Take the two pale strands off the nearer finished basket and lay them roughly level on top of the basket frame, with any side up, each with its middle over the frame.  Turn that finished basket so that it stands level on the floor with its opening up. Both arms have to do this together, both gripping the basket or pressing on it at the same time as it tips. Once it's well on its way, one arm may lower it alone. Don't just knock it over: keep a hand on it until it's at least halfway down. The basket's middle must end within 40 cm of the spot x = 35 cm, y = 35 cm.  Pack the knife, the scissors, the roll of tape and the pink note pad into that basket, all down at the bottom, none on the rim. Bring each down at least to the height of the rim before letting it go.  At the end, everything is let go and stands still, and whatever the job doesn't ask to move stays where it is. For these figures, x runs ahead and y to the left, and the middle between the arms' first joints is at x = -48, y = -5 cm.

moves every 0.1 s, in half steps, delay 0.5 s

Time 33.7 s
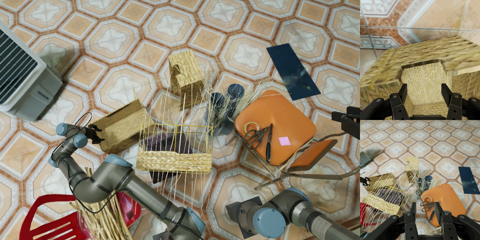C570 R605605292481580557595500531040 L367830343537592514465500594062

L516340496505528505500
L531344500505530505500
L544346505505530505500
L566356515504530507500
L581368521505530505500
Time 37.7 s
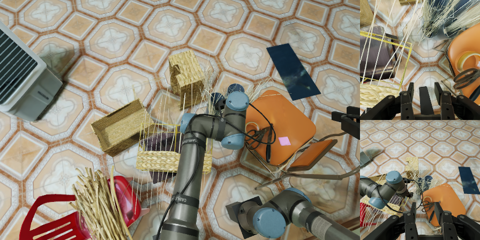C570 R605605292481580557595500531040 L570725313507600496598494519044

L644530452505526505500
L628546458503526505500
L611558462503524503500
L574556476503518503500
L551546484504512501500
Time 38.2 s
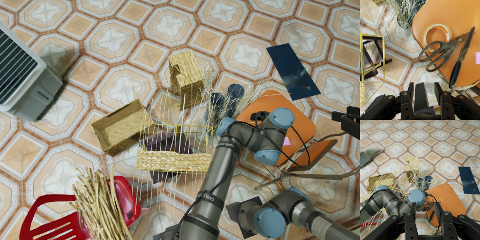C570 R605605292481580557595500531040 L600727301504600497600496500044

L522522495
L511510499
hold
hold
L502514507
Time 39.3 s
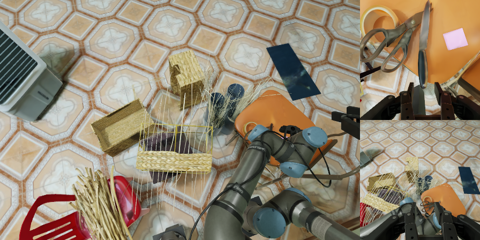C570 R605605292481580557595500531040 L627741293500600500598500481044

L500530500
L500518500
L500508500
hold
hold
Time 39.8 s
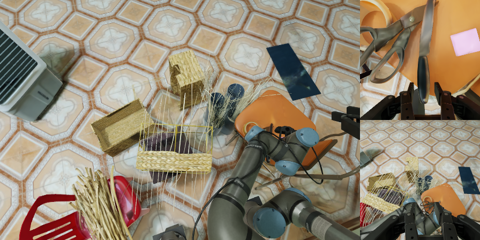C570 R605605292481580557595500531040 L627753295499600500598501482044

L500500500500500500460
L500500500500500500460
L500500500500500500460
L500500500500500500472
L500500500500500500472
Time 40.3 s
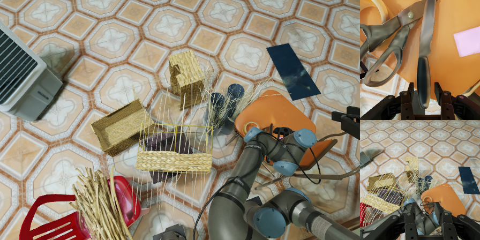C570 R605605292481580557595500531040 L627755295499600500598501482044

L500500500500500500473
hold
hold
hold
hold
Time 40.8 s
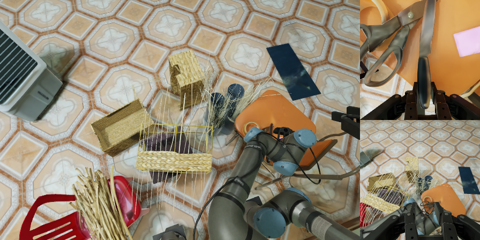C570 R605605292481580557595500531040 L627755295499600500598501482027

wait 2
L500484500
L500468500
L496436501
L493414504
L475406508
L460412512
L455434513
L464450512
L480476505
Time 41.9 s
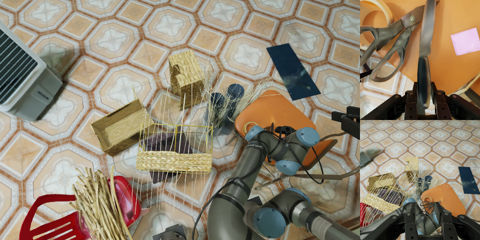C570 R605605292481580557595500531040 L627749295499600500598501482027

L491486502
L500496500
L500496500
L500496500
hold
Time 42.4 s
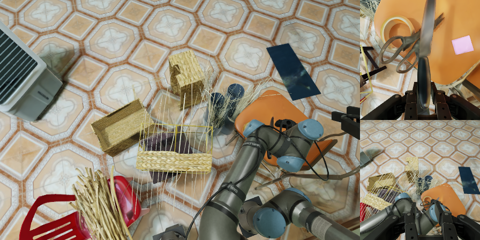C570 R605605292481580557595500531040 L619734298499600500598501483027

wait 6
L482496506500496500490
L465494510500490500490
L426486523500480500490
L402482529500474500490
L372478540500466500490
L363478544500462500490
L355478550500460500490
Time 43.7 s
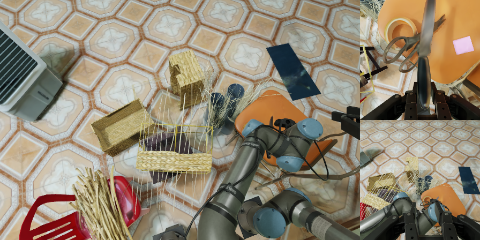C570 R605605292481580557595500531040 L616733298499600500599501485027

L357480552500460500490
L356484554500462500490
L356486556500460500490
L358488557500462500490
L359490559500460500490
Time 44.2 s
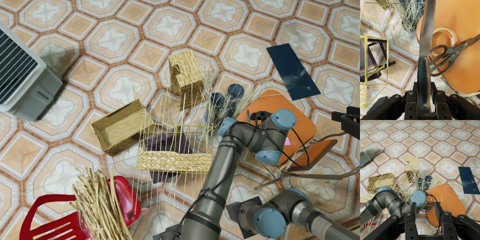C570 R605605292481580557595500531040 L592729306499600500600501507027

L360494563500460500490
L361494566500460500490
L362498570500460500490
L362502570500462502490
L362504572500460502490
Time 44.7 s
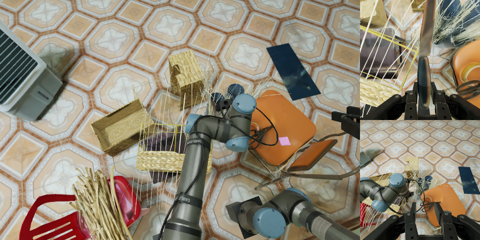C570 R605605292481580557595500531040 L556725320499600500592501540027

L362502572500462502490
L364502573500460500490
L362502572500462500490
L362504572500460500490
L364504573500462500490
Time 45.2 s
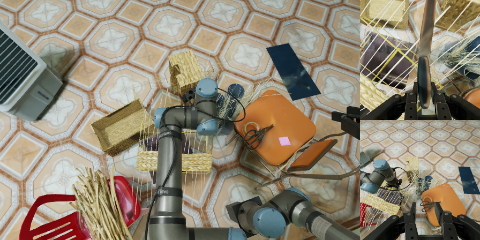C570 R605605292481580557595500531040 L527724334498600500577501564027

L362510570500460500490
L361516568500460500490
L361534560500456500490
L364548554500456500490
L370572539500454500490
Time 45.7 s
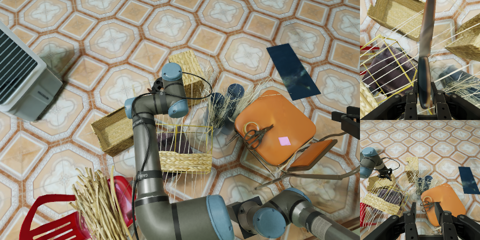C570 R605605292481580557595500531040 L492723352498600500551501586027

L375586530500456500490
L390608511500456500490
L398618503500458500490
L409630493500458500490
L412634490498460500490
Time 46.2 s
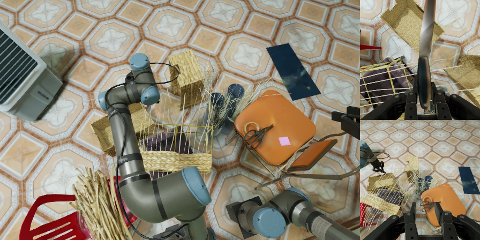C570 R605605292481580557595500531040 L464729364497600500523501597027

L417636487498462500490
L415634487500462500490
L415636487500460500490
L417636485500460500490
L427642488500460500490
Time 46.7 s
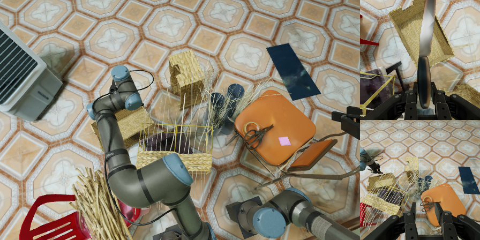C570 R605605292481580557595500531040 L440754366497600499489500599027

L435642490500462500490
L453652490498474500490
L465654493498490500490
L483658496
L490658498
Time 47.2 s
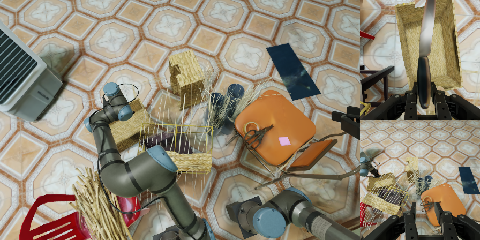C570 R605605292481580557595500531040 L419787363497600499456500590027

L497660497
L497660497
L499654496
L499646498
L499618498
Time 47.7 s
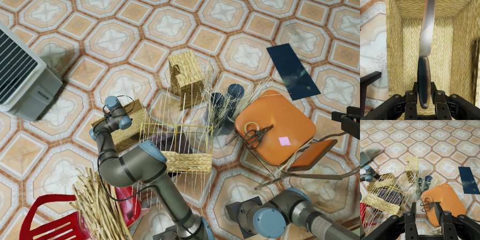C570 R605605292481580557595500531040 L412817362497600498447500585027

L499596498
L499568496
L499558498
L499534498
L500518498
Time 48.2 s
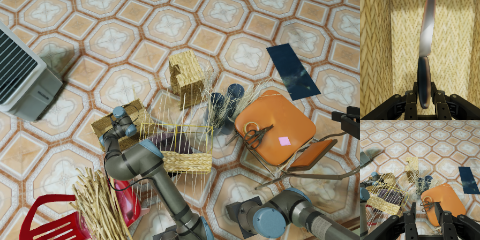C570 R605605292481580557595500531040 L411851362497600498447500585027

L501504496
L501504496
L500504498
hold
hold
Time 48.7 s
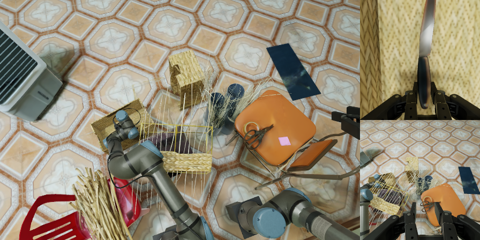C570 R605605292481580557595500531040 L411864362497600498447500585027

L503504497
L503504497
L500502498
hold
hold
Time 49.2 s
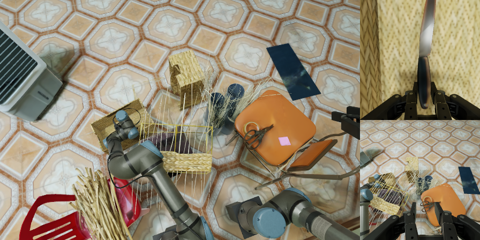C570 R605605292481580557595500531040 L411864362497600498447500585027

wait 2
L500500500500500500515
L500500500500500500515
L500482500500500500515
L500462500500500500509
L502420500
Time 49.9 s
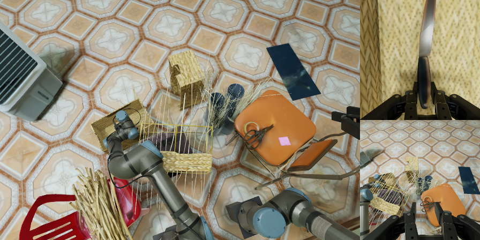C570 R605605292481580557595500531040 L411864362497600498447500585027

L499388504
L501358504
L501346504
L501338504
L501338502
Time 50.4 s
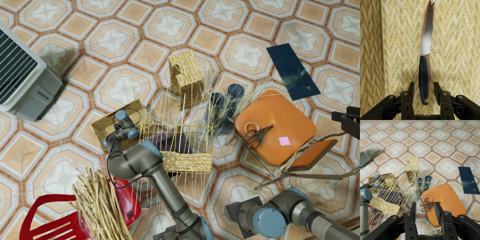C570 R605605292481580557595500531040 L411861361497600497447501585042

L507340504
L512340503
L525342506502508500500
L535344507502518500500
L557352510500534498500
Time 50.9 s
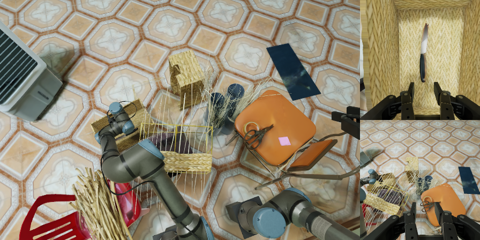C570 R605605292481580557595500531040 L411826362497600497447501585042

L567356513500544498500
L581360514500552500500
L583362515502552500500
L588366512500552500500
L585366513500550500500
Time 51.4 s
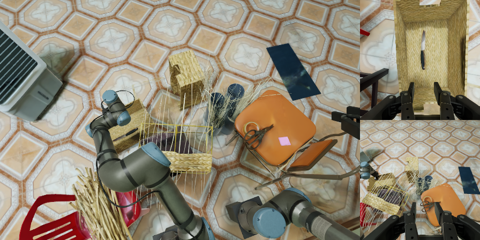C570 R605605292481580557595500531040 L416794362497600498453500588042

L587364514500550500500
L587364514500552500500
L597372506500554500500
L606378498500556500500
L618398481500558500500
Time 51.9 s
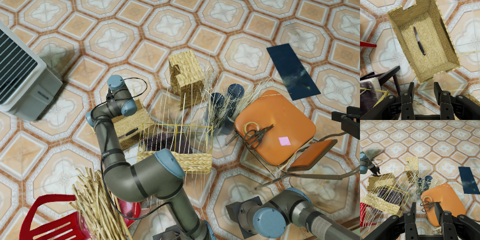C570 R605605292481580557595500531040 L436761365497600499494501600042

L627408472500558500500
L635436456500558500500
L639452447500556500500
L639476434500554500500
L639486430500552500500
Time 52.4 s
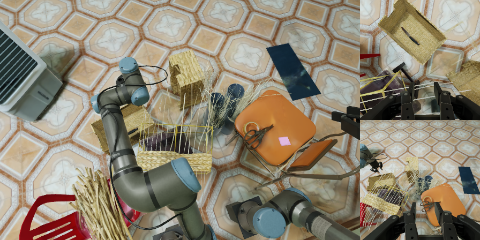C570 R605605292481580557595500531040 L459734366497600499537502593042

L638494428500552500500
L640494428500552498500
L640496428500552498500
L640496426500550498500
L638496428500550500500
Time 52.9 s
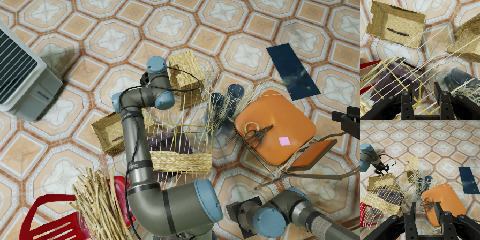C570 R605605292481580557595500531040 L490725354497600500573502568042

L639496426500550500500
L638496428500552500500
L639496426500552500500
L639496430500552500500
L641498433500552500500
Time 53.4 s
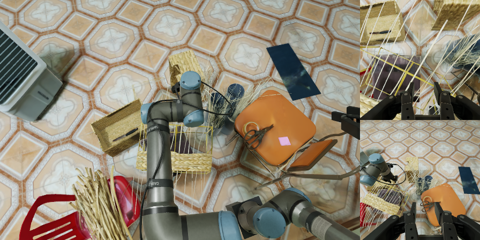C570 R605605292481580557595500531040 L518725339498600500593502538042

L645500448500552498500
L649502459500554498500
L655506482500554498500
L656510494500554500500
L655514515498552500500
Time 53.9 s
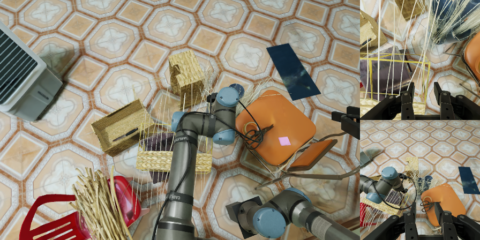C570 R605605292481580557595500531040 L550724322498600500600502497042

L652514526498552500500
L650522536498552500500
L648532536500552500500
L628550533500548500500
L610562528500546500500
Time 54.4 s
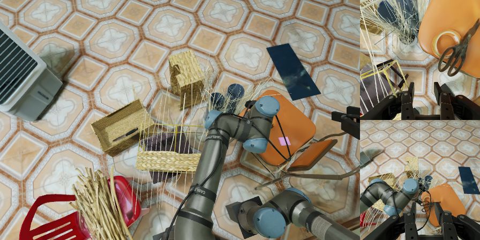C570 R605605292481580557595500531040 L588726317499600501588501453042

L576556517500534500500
L553544511500524500500
L521522505500510500500
L510510502
hold
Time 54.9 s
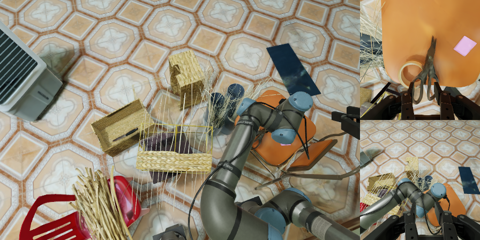C570 R605605292481580557595500531040 L619735325500600500563500423042

hold
L507514504
L513528507500498500500
L514552510
L513564507500496500500
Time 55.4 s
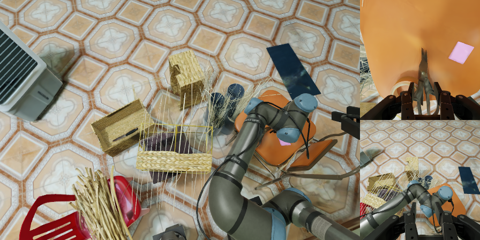C570 R605605292481580557595500531040 L625740326500600500555500416042

L507560504
L504546501
L500532498
L500530498
L500518498
L500508500
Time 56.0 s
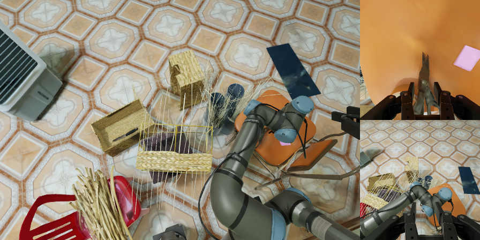C570 R605605292481580557595500531040 L628749328500600500556500417042

hold
hold
L500502498500500500460
L500502498500500500460
L500502500500500500460
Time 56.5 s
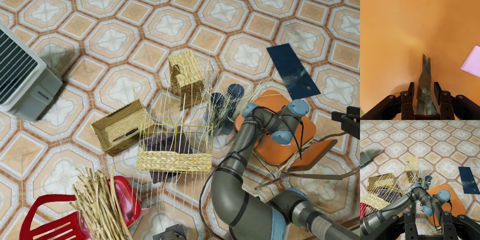C570 R605605292481580557595500531040 L628756328500600500556500417042

L502498500500500500472
L502482500500500500472
L500468500500500500472
L496438499
L492414498
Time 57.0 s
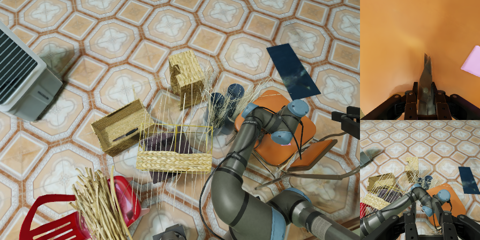C570 R605605292481580557595500531040 L628756328500600500556500417028

L475404492
L460408486
L456430485
L464450487
L481478493
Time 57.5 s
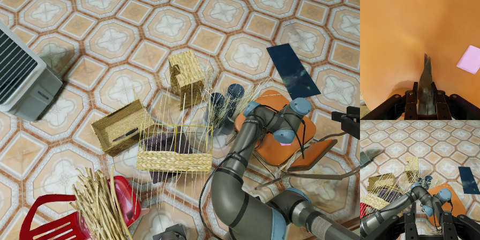C570 R605605292481580557595500531040 L628750328499600499556500417028

L493488496
L500496500
L498496500
L498496500
L500496500
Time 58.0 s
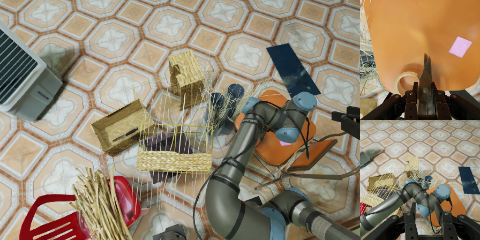C570 R605605292481580557595500531040 L620735325499600500556500417028

hold
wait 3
L483496496
L463492491
L424486483500502500490
L401482477502504500490
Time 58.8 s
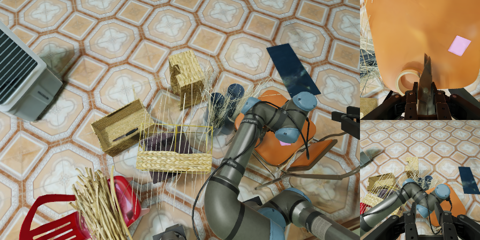C570 R605605292481580557595500531040 L620734325500600500556500417028

L368476475501506502490
L357474476501506502490
L347476486501506502490
L349478493501506502490
L348482507501506502490
L348484515501506502490
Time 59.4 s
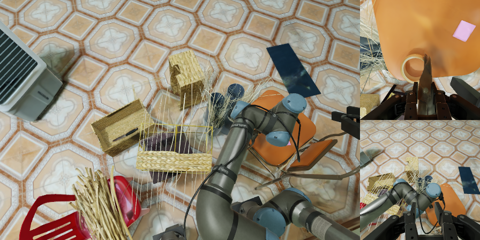C570 R605605292481580557595500531040 L606731321499600500555501416028

L347488527501506502490
L349490534501506504490
L352494547501506504490
L356496554501506502490
L360498563501504502490
